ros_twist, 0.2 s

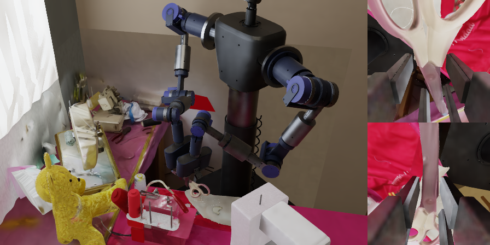R 330 67 107, -3 13 -99, -97 -23 0, 23. L 322 116 103, -1 -14 -99, 100 -2 0, 38. Camera 1116 1241 1359, -46 -69 -56, -83 56 0

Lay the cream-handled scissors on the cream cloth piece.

right_twist: {linear: {x: 0.000, y: 0.000, z: 0.000}, angular: {x: 0.00, y: 0.00, z: 0.00}}
right_gripper: {position: 0.010}
left_twist: {linear: {x: -0.002, y: 0.000, z: -0.001}, angular: {x: -0.01, y: 0.01, z: 0.02}}
left_gripper: {position: 0.029}
